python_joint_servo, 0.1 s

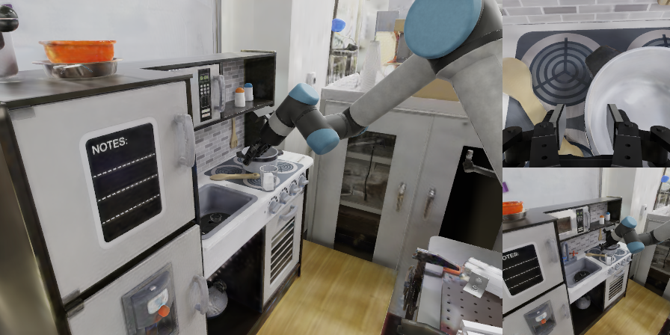R joints -200 -52 95 -169 -78 -16, 786 -85 53, 61 1 -79, 0 -100 -1, 35. Camera 232 745 440, 51 -77 -39, -83 -56 0
arm.servo_j([-3.487, -0.914, 1.666, -2.952, -1.356, -0.277])
arm.gripper.move(0.035)

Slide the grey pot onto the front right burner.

arm.servo_j([-3.486, -0.903, 1.658, -2.960, -1.357, -0.277])
